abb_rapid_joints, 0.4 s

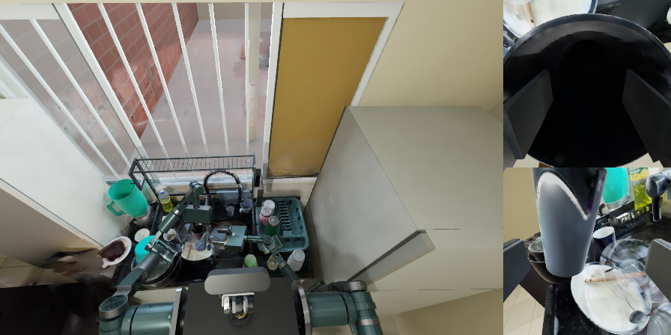R joints -86 97 63 -82 78 53 -64, 399 136 392, 16 98 -13, 90 -20 -38, 80. L joints -135 -90 131 -80 -58 133 -48, 420 233 434, -49 1 -87, -19 -98 10, 48. Camera -73 -21 1544, 65 -4 -76, -6 -100 1
T_ROB_R: MoveAbsJ [-86.3,96.9,63.0,-81.7,77.8,52.9,-64.3], vmax, fine, tool0;
T_ROB_R: g_MoveTo 80.0;
T_ROB_L: MoveAbsJ [-135.1,-90.5,130.8,-79.9,-57.7,133.0,-48.1], vmax, fine, tool0;
T_ROB_L: g_MoveTo 47.6;

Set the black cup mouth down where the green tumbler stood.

T_ROB_R: MoveAbsJ [-87.5,98.3,59.6,-79.0,81.8,49.6,-63.5], vmax, fine, tool0;
T_ROB_L: g_MoveTo 62.5;
